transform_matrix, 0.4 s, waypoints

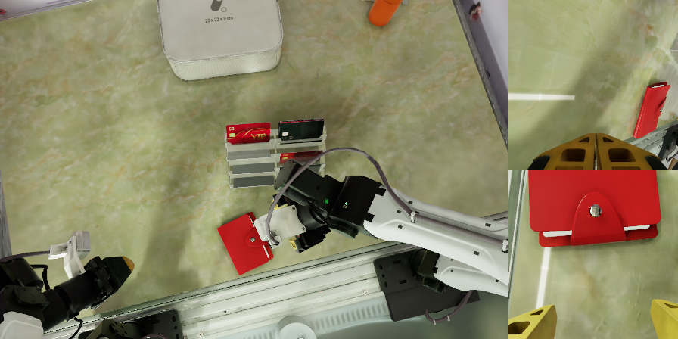R 148 -49 50, -8 42 -90, 98 19 0, 62. L 140 270 67, 24 -61 -75, 29 -70 66, 0. Camera 144 17 808, 16 -4 -99, -23 -97 0
right matrix: -0.171 0.982 -0.080 0.148 0.888 0.189 0.420 -0.049 0.427 0.000 -0.904 0.050; gripper: 0.062
left matrix: 0.927 0.287 0.241 0.140 0.374 -0.696 -0.613 0.270 -0.008 0.659 -0.752 0.067; gripper: 0.000

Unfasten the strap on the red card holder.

right matrix: -0.189 0.976 -0.112 0.143 0.870 0.219 0.441 -0.041 0.455 -0.014 -0.890 0.057
left matrix: 0.927 0.286 0.241 0.140 0.374 -0.696 -0.613 0.269 -0.008 0.659 -0.752 0.067
